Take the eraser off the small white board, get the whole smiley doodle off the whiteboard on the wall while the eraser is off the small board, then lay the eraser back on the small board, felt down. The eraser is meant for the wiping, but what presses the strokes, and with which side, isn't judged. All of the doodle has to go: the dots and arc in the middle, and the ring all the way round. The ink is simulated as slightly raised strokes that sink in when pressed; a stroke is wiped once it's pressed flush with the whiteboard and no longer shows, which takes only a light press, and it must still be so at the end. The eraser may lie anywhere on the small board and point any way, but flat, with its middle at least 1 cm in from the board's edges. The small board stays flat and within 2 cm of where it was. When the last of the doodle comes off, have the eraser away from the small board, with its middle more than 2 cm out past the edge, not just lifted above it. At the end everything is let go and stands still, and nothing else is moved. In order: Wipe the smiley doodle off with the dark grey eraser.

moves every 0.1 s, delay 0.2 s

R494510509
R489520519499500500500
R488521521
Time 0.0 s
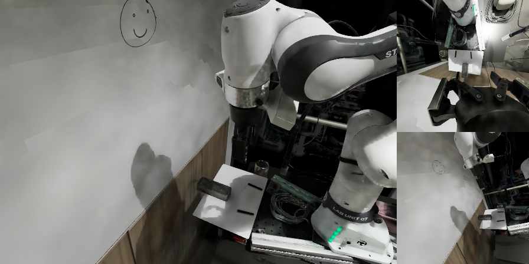C532 R535594366515596522463526411089e643510346

R485527527497501499500
R483529530496501499500
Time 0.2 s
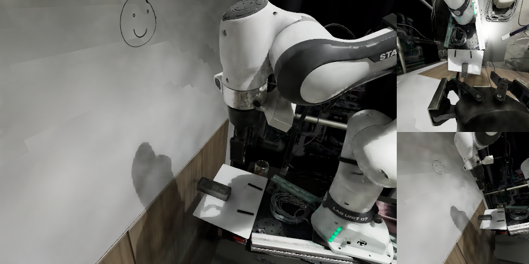C532 R533597367515597521463525411089e642510346

R481532533495501500500
R481535534494501500500
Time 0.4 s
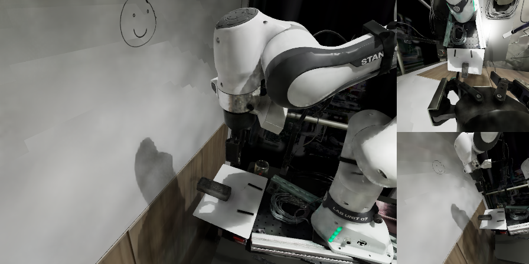C532 R531601370515597519461524411089e638508347

R481537534493500499500
R481537533493500499500
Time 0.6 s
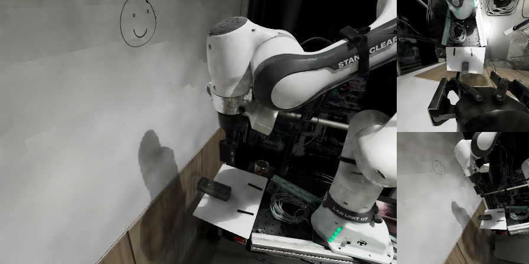C532 R529605374516597516460521411089e633507349

R485527525495500499500
R485528525495500500500
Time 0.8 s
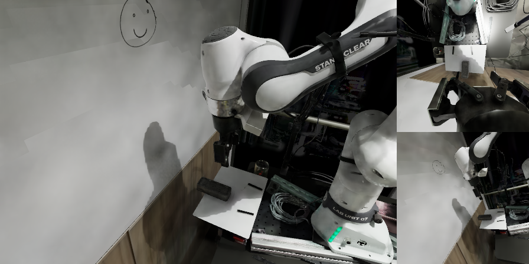C532 R526611378516598512459518411089e628505351

R483528525494500500500
R481532528493500500500
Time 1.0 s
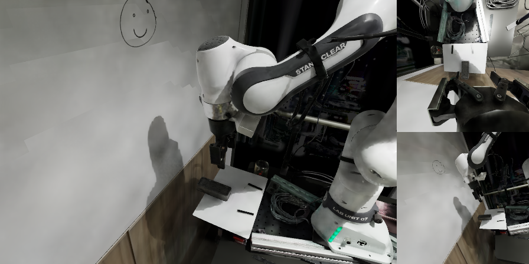C532 R525616382517598509458515410089e622504354

R484525524494500500500
R483528523494501500500
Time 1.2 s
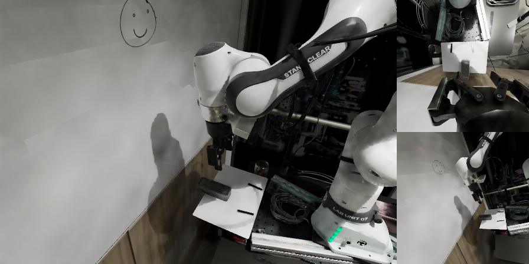C532 R523619384517598507458514410089e619504355

R483531522493501500500
R482536523492501500500
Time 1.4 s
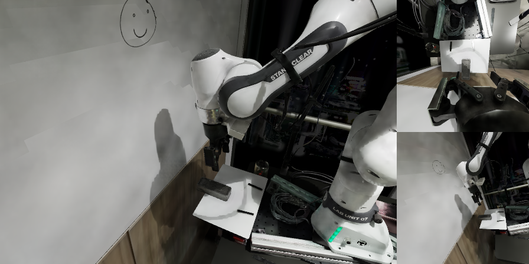C532 R522624387517598504457511410089e614503358

R485529519493501500500
R485532517493501500500
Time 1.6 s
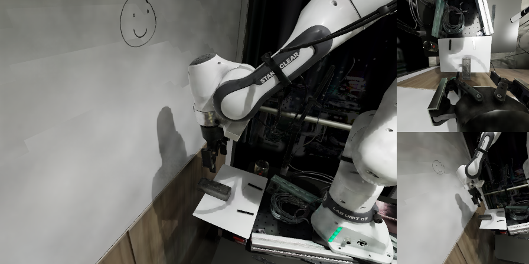C532 R520628390518598501456509411089e610503361

R485535515494501501500
R485538515494501501500
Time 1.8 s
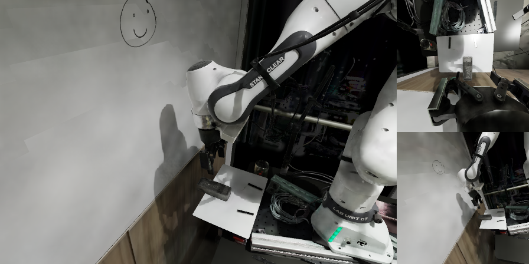C532 R519635394519598498455506411089e603504366

R488532512495500501500
R490529509496500501500
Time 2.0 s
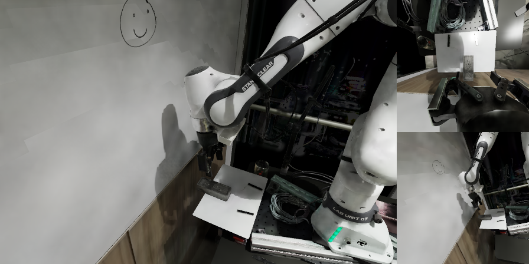C532 R517640396519598495455504411089e598505369

R492525507497500502500
R493522505
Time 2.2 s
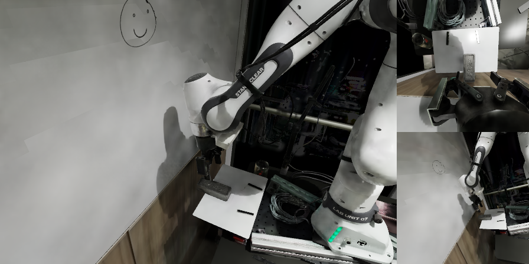C532 R517645397519598494455503411089e594507372

R495519504
R496516504
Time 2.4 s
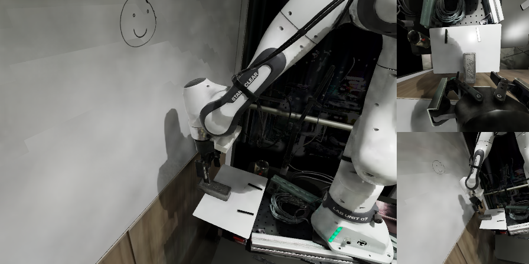C532 R516649398519598493454502411089e591508373

R497513505
R497511505
